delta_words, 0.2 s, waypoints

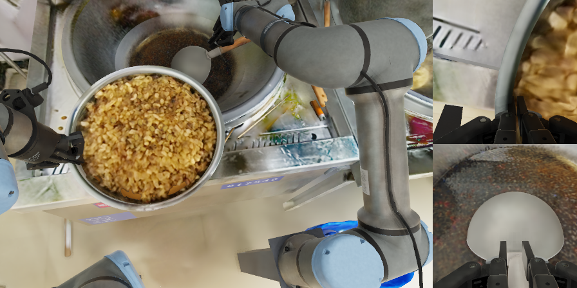R 56 752 754, -62 77 -17, -25 0 97, 18. L -266 592 209, 21 97 11, 87 -24 43, 4. Camera 755, 9 91 40, 100 -10 0

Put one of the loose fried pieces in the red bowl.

R left 1 up 4 away 2 tipaway 0 open 1 L right 0 close 4
